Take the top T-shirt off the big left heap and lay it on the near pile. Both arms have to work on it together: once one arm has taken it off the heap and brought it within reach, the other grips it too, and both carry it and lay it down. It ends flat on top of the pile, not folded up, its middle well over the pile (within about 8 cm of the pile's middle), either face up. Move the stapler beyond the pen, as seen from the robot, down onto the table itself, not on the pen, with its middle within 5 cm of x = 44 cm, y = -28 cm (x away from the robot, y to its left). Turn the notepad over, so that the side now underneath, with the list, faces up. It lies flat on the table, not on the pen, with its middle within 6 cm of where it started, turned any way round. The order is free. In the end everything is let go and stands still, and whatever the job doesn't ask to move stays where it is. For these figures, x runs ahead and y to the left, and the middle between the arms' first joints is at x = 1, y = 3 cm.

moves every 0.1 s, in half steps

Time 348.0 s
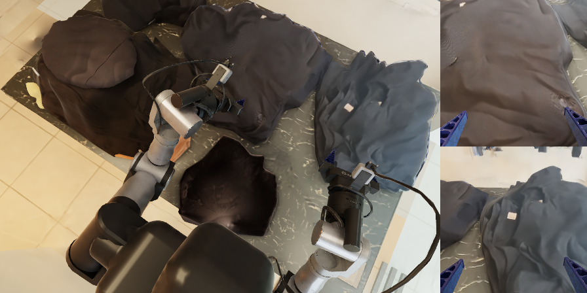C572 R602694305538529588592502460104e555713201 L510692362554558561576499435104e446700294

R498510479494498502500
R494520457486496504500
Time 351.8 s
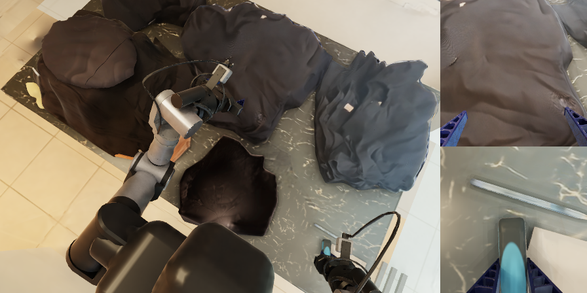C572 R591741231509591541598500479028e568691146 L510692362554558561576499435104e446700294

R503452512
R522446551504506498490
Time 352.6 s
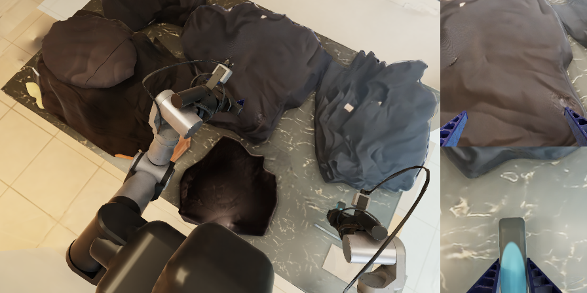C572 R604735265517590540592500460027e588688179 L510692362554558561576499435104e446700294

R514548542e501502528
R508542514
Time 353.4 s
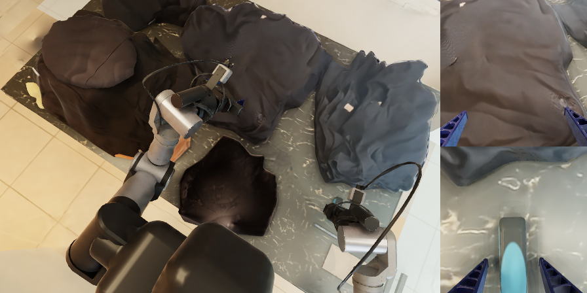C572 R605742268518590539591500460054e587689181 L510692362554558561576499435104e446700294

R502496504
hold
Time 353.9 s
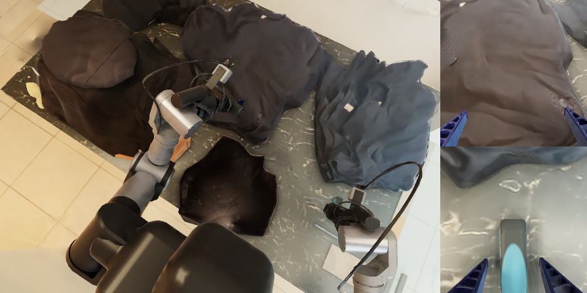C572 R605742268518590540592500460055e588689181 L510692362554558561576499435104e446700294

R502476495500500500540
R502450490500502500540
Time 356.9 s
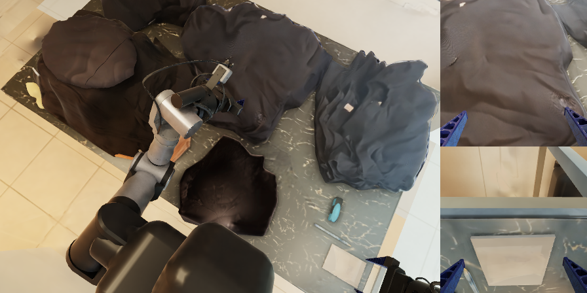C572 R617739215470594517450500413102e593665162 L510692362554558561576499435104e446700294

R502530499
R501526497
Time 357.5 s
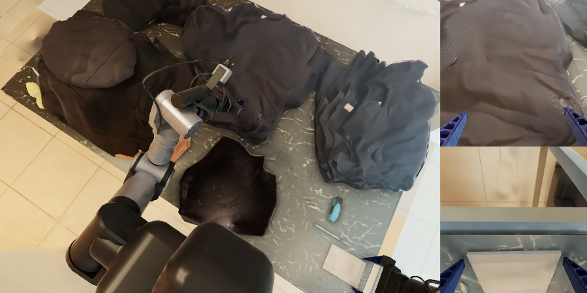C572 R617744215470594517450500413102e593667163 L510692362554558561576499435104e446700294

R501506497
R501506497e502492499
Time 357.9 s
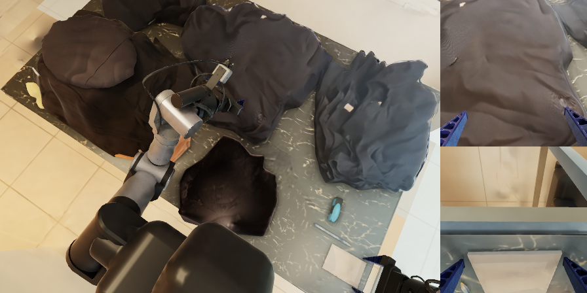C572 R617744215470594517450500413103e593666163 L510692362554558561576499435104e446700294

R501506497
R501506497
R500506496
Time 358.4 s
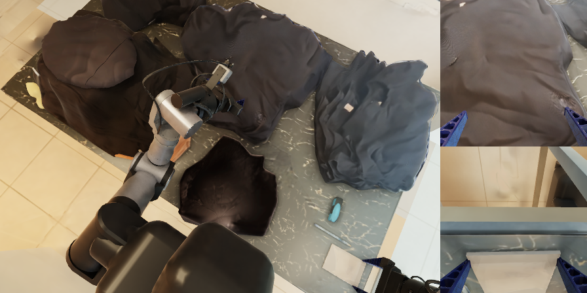C572 R617744215470594517450500413090e593666163 L510692362554558561576499435104e446700294

R501506497500500500460
R501506497500500500460
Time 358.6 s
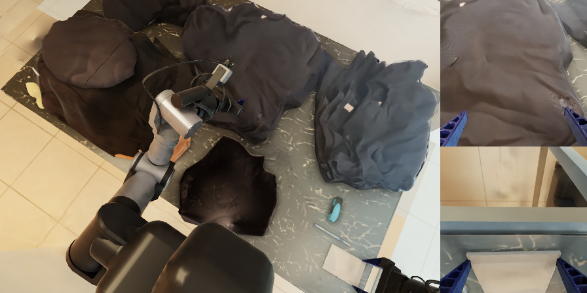C572 R617744215469594518451500413089e593666163 L510692362554558561576499435104e446700294

R501506497499500498460
R501506497499500498460
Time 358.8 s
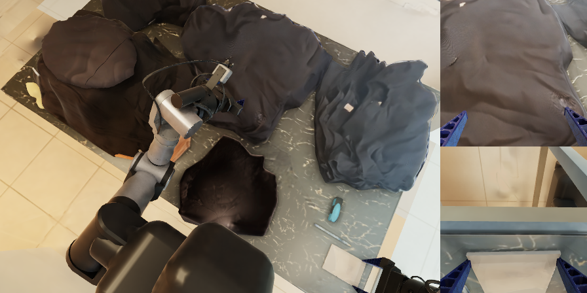C572 R617744215470594517451500413089e593666163 L510692362554558561576499435104e446700294

R503480501
R504454505499504498490
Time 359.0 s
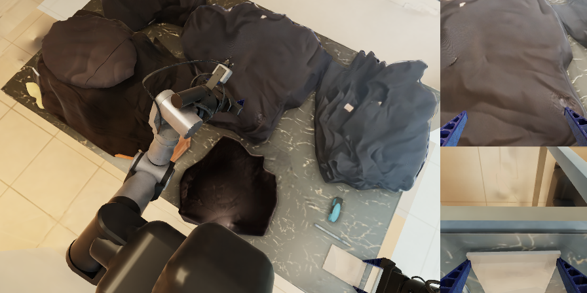C572 R618741215470594517450500413089e593665162 L510692362554558561576499435104e446700294

R527430543499512487490
R547428574496516476490 Le476492510
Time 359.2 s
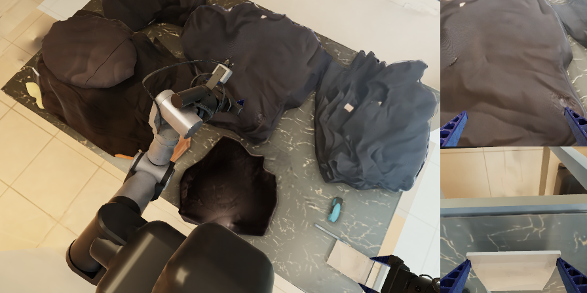C572 R620736217474595517446500416089e594662162 L510692362554558561576499435104e446700294

R547430580488502462490 Le473490514
R536436569478488455490 L496502502
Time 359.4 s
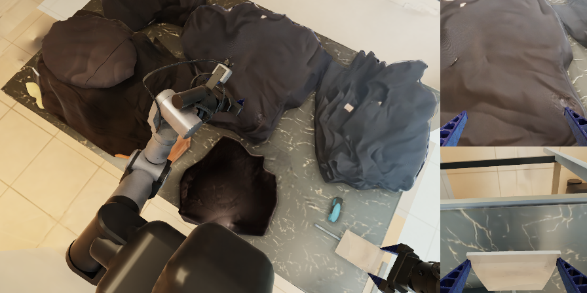C572 R627728227492599511445505417089e596657168 L510692362554558562576499435104e443699295

R527442563478480455490
R523448558480478454490
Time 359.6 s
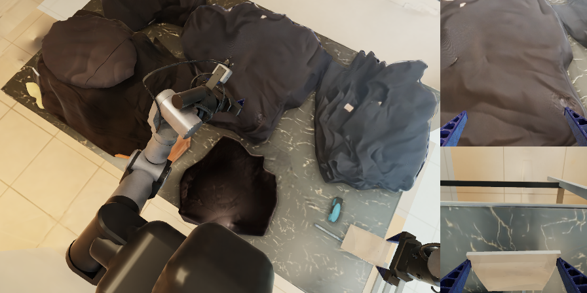C572 R630722233509600503452507413089e598655173 L510692362554558561576499435104e442699295

R515458546483476455490 Le472490512
R508464540483474455490 Le469488513
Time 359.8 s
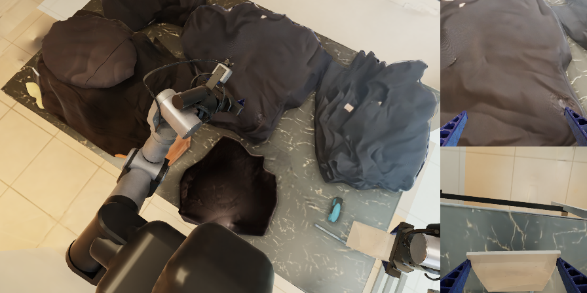C572 R632718237526597498461508408089e599654177 L510692362554558561576499435104e441699296

R507468532483474455490e506480528
R505468533484472457490e503480527
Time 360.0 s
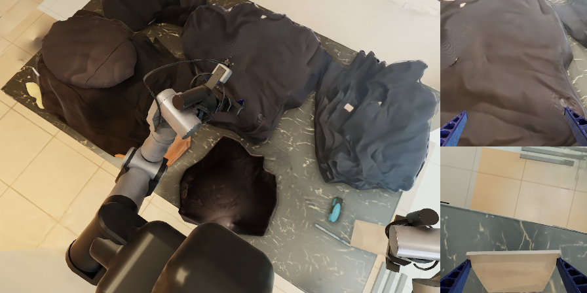C572 R634715241542591495471508405089e599653180 L510692362554558562576499435104e440698297

R508468529485472454490
R504472531487472455490 Le476488510
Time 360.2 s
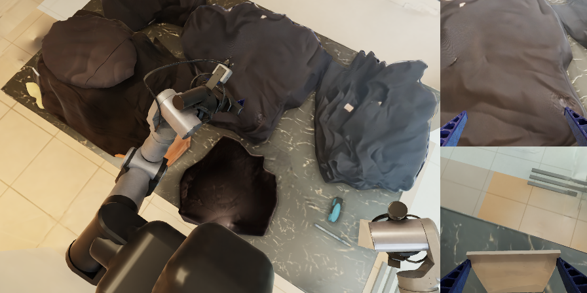C572 R635712243554584495479508402089e599652182 L510692362554558561576499435104e440698297

R499482524492470456490 Le471486513
R496488517496470456490
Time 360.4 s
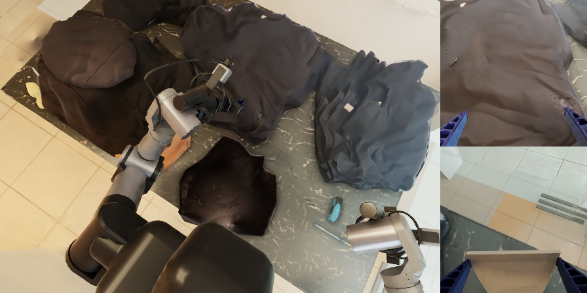C572 R636709247571570501494508400089e599653183 L510692362554558562576499435104e437697298

R491498510500468459490e499488478
R490504507502466460490e497488473
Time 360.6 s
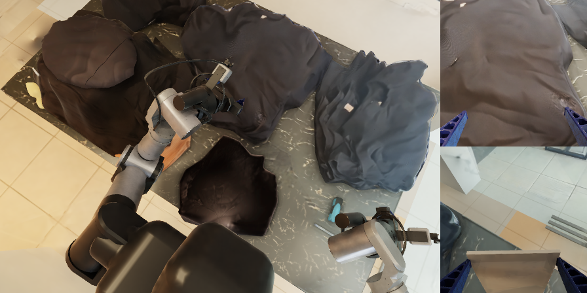C572 R636708248581558511507509401089e599653181 L510692362554558561576499435104e437697298

R489506505502466458490
R486510504501466461490 Le474486511
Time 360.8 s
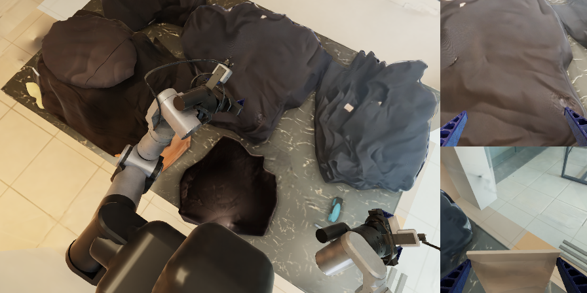C572 R635708250587543523521508403089e599654178 L510692362554558561576498435104e436696298

R487510501501466462490 Le474486511
R488510498503468462490
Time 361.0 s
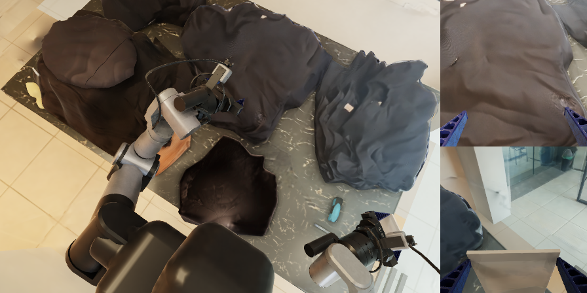C572 R635708251589528535535506406089e598655174 L510692362554558562576499435104e434695299

R482516488505466465490
R475520478508462468490
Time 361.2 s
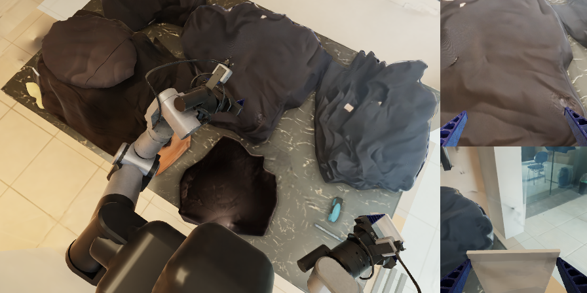C572 R632708251586515549549504413089e597657170 L510692362554558561576499435104e434695299

R469520463510460472490
R467524453509458476490 Le478486509
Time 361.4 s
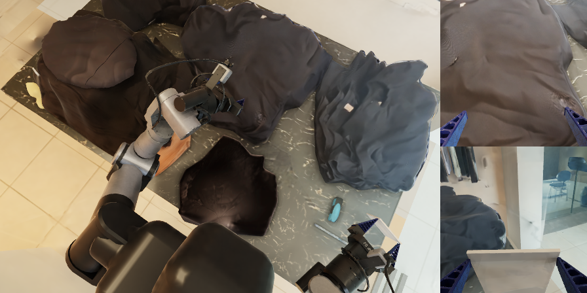C572 R628709248578503563563503422089e595656165 L510692362554558561576498435104e433695300

R459524439507456482490 L476496504498490496500e466490506
R454524428504456483490 L447490508499482494500
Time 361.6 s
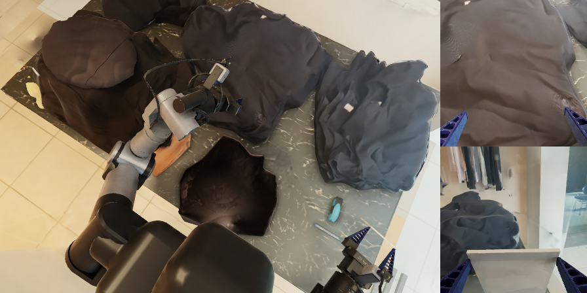C572 R623710243565495575576502435089e594654160 L507692363552557563579497439104e430694300

R444520409490462498490 L412478514500470489490
R438516392478470509490 L388472518498460486490
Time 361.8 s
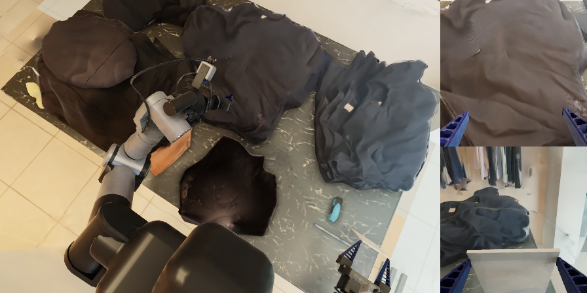C572 R616712233554499584584499446089e592648156 L497690364546556569586493449097e426695298

R443518403480480513508 L379468517499456483488
R451526416485488511500 L376466516498454481492e436490488
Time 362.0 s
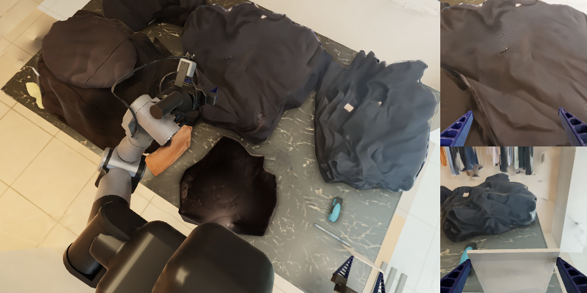C572 R610714224548506587588500452089e591642154 L484687366537554576593486465090e421696297

R461538430488496507500 L374466517498452481489e434482493
R471550436487502506500 L375468519499454483492
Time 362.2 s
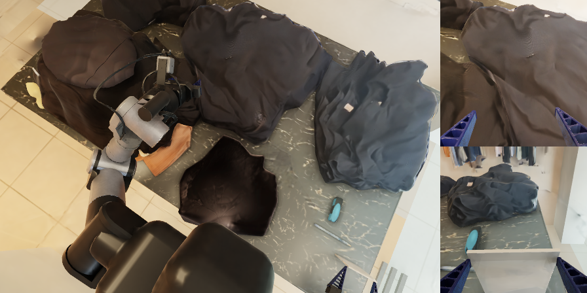C572 R606718217547511587588500453090e590643153 L470683368526552581596480482083e416694296

R469556444485504506500 L377468518499454483489
R470560445482506510500 L374466517499452483492
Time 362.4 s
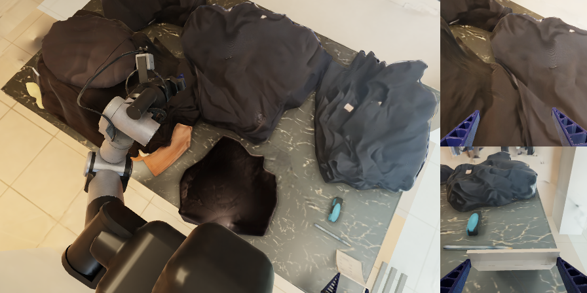C572 R603724212548517586587500451090e590646152 L457681370515552584596473499076e412693295

R474566455481508511500 L376466516498454481489e445466498
R477574462481508511500 L377466518498454481492e427450497
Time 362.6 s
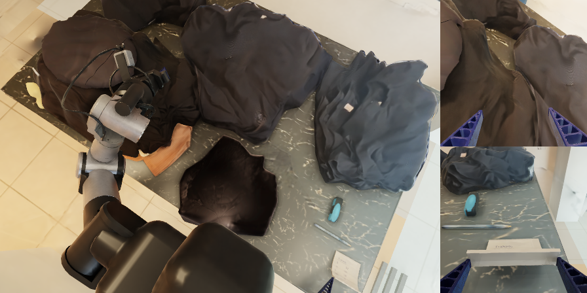C572 R600731208549525583586500449090e589649151 L444677372504552585593466516069e407690295

R484564472484506509500 L378468520500456485489
R489554481486504508500e493520488 L387472516498460486493
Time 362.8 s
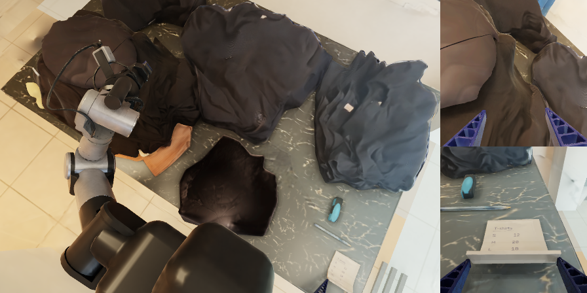C572 R598737205550531581585500448090e589651150 L431674373494552585587461530062e401686294

R495530489493502503514e493508490 L415478510498470490494e444450491
R502508495497502499513 L440484508499480494500e459460491
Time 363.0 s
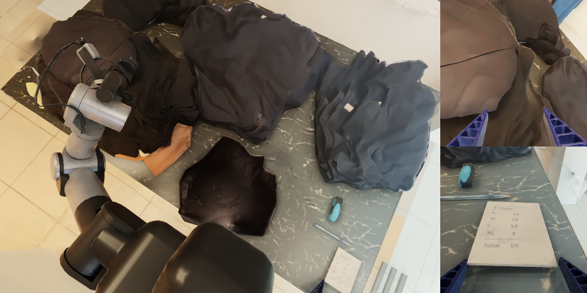C572 R597740204550533580585500447098e588652149 L423673374487553584582459539059e396681293

R506500498500502500509 L474492505501490497500
R504498500 L494494502
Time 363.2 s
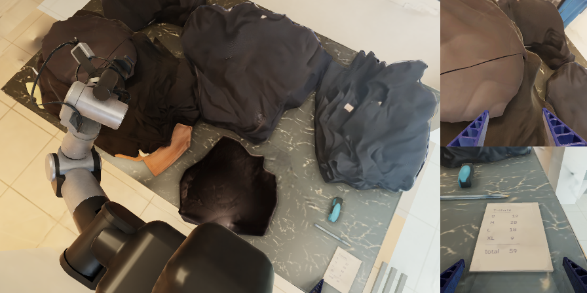C572 R597740204550533580585500447102e588652149 L420672375485553583580458542058e395680293

L503496503
L505496502
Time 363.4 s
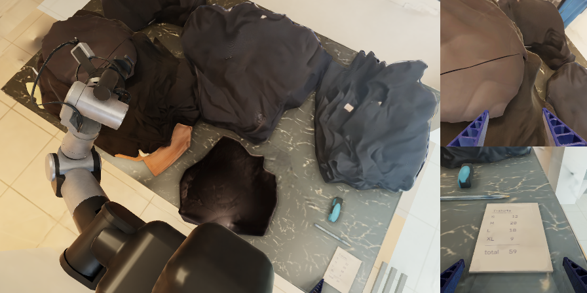C572 R598740204550533580585500447102e588652149 L420672375485553583581458542058e395680293

L504496500
L504496500
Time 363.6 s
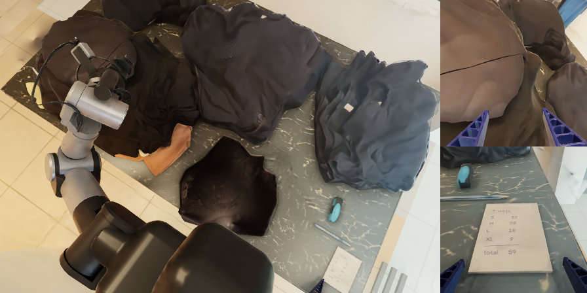C572 R598740204550533580585500447102e588652149 L421672375485553583581458542058e395680293

L503496501
hold
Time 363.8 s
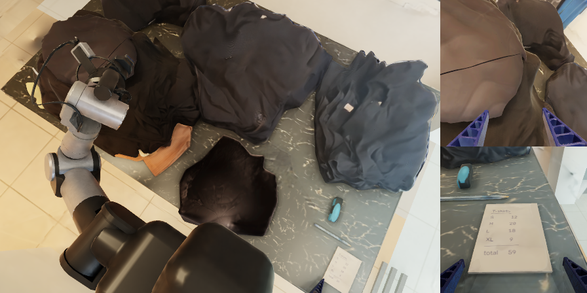C572 R598740204550533580585500447102e588652149 L421672375485553583581458542058e395680293

hold
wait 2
R501478502 L502508499505494491500
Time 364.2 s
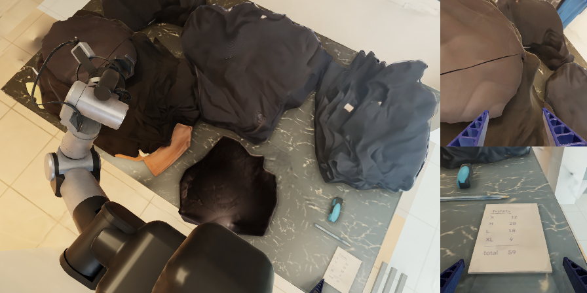C572 R598739204550533580585500447102e588651149 L421672375485552584580456542058e395680292

R503456503 L502518499511486485500
R500438535506490498500 L505534496518478477500e493536468
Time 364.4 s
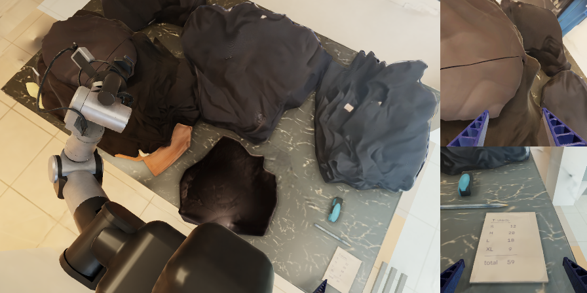C572 R598734206549533581585500448102e589646150 L421673375482549586573448545058e395684290

R496430563511482495500 L507540495524472470500e495546459
R496438593518474492500 L506546493524472470500
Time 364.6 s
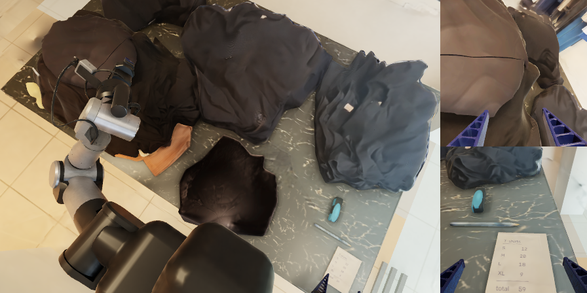C572 R598727213544528586589500454102e589642152 L421677375478542588561435546058e395689286

R496448606523468492500 L508546494525470467500
R498454603522468491500 L510546493527470467500
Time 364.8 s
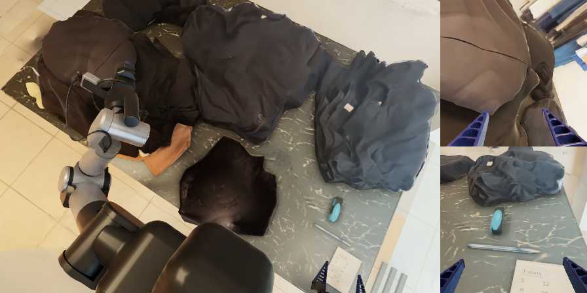C572 R597722224534520592594502465102e590641153 L421681375472536589546424545058e399696283

R499456594519470489500 L510546493525472467500
R498468571514478492500 L508546494525470467500
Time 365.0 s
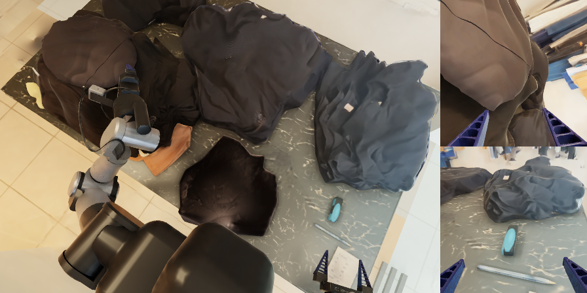C572 R597718233525513596597501475102e590641154 L421685374465530589530414541058e403702279

R499478548510486493500 L508546494524470466500
R499490522506492498500 L511548495524470466500
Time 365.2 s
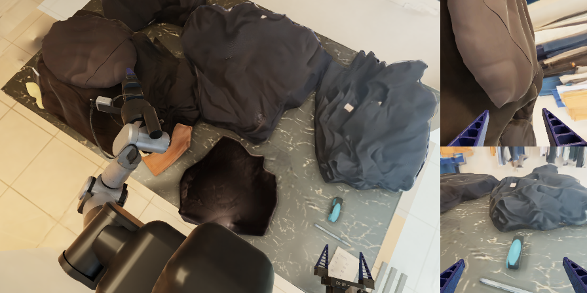C572 R597716237521510597598500478102e591641155 L421689373458526587514407534058e410708275

R501496508 L509544496525470467500e583550465
L512546497523472468495e582542467
